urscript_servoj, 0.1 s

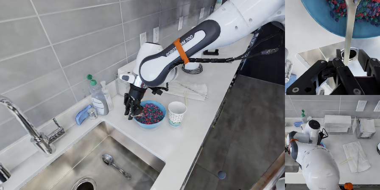R joints -15 39 43 -108 -2 147 -70, 588 339 89, -2 42 -91, -100 0 2, 36. Camera 156 507 584, 67 -39 -63, -53 -85 -4
servoj([-0.2625, 0.6754, 0.7521, -1.8849, -0.0347, 2.5579, -1.2178])
rq_move(152)

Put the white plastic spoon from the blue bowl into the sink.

servoj([-0.2513, 0.6798, 0.7442, -1.8866, -0.0469, 2.5885, -1.2052])
rq_move(150)
